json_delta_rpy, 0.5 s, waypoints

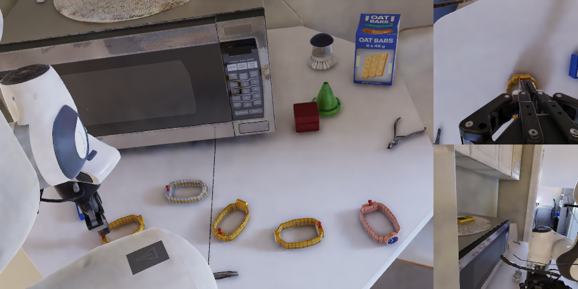R 377 221 36, -1 -1 -100, 85 53 -1, 5. Camera -101 -184 691, 71 23 -66, 17 -97 -15

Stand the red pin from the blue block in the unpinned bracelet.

{"arm": {"position": {"x": 2.1, "y": 0.6, "z": 1.0}, "rotation": {"roll": 0.1, "pitch": -0.2, "yaw": 0.0}, "grip": 0.00}}
